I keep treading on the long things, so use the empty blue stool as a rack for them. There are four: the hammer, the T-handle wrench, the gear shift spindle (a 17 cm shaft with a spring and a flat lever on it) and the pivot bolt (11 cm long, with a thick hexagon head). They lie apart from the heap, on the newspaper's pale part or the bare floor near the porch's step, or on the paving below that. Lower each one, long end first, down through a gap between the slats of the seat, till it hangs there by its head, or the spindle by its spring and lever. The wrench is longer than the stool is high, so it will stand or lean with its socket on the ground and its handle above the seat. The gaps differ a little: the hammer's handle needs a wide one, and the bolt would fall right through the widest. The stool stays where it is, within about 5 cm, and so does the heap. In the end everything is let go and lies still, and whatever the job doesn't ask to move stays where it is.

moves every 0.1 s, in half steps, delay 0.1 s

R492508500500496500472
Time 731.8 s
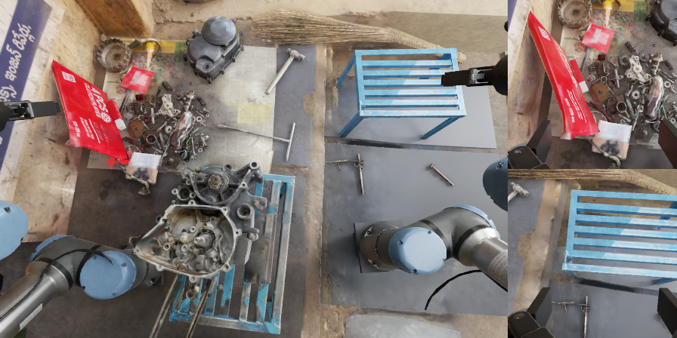C577 R610640332498589545600499507088 L382636314498588548600499505088

R485516500500494500472
R466536501502484501473
R454548499504480501487
R430574498504468501500
R417588499504464501500
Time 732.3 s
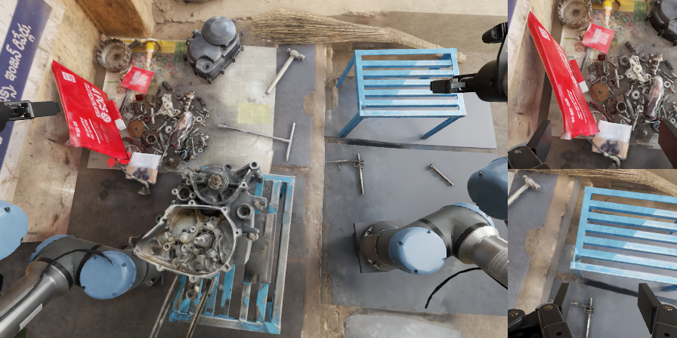C577 R604647332493589546599499517060 L382636314498588548600499505088

R399608498504456501500
R392616498505452504500
R386622498505450504500
R388624499505450504500
R386624498504450501500
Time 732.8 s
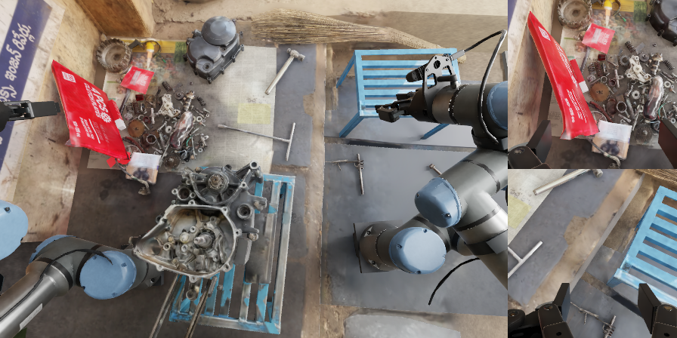C577 R581672332475587544586500550060 L382636314498588548600499505088

R387624496503450503500
R387624496503450503500
R388624497503450505500
R388626497503450503500
R388626497503450505500
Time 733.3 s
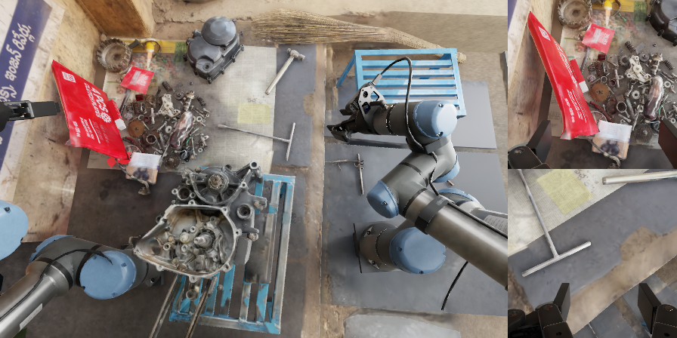C577 R554701331457584533560500580060 L382636314498588548600499505088

R395618495501454504500
R404608495501458504500
R422586496501466502500
R434572498501470502500
R457546498499480502500
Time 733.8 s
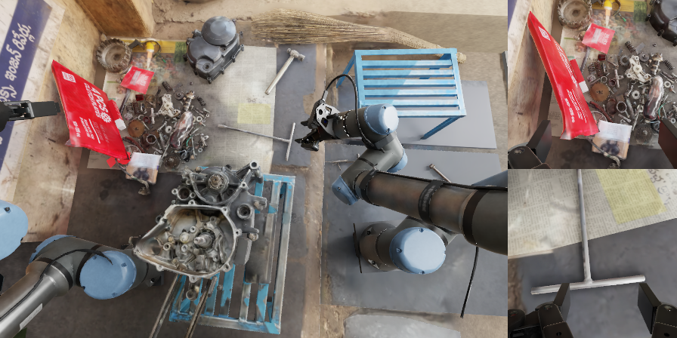C577 R533725331446582517531500595060 L382636314498588548600499505088

R469534499499486502500
R485514500500494500500
R494506500
hold
hold
